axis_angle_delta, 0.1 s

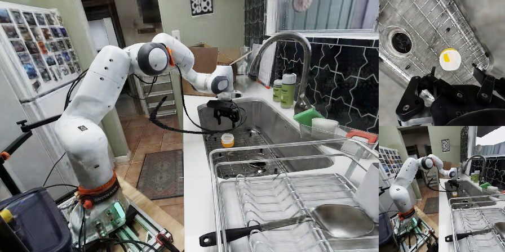R 707 -63 161, 0 0 -100, -5 100 0, 88. Camera -129 -634 676, 62 65 -44, 67 -73 -13

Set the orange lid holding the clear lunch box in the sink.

position: 0.1 0.0 -0.1; rotation: 0.17 -0.98 0.10 0.1
